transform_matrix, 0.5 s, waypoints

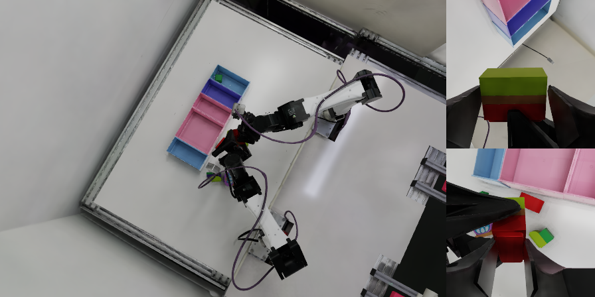R 305 10 218, 65 40 -65, 22 -91 -35, 31. L 316 28 199, 55 -56 -61, 72 -5 69, 79. Camera 276 203 1336, 6 -10 -99, -88 -48 0
right matrix: 0.730 0.221 0.647 0.305 -0.083 -0.911 0.405 0.010 0.678 -0.349 -0.646 0.218; gripper: 0.031
left matrix: 0.424 0.717 0.553 0.316 0.825 -0.054 -0.562 0.028 -0.373 0.695 -0.615 0.199; gripper: 0.079

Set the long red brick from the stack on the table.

right matrix: 0.730 0.221 0.647 0.305 -0.083 -0.911 0.405 0.010 0.678 -0.350 -0.646 0.218; gripper: 0.020
left matrix: 0.538 0.719 0.440 0.322 0.683 -0.066 -0.727 0.028 -0.494 0.692 -0.526 0.192
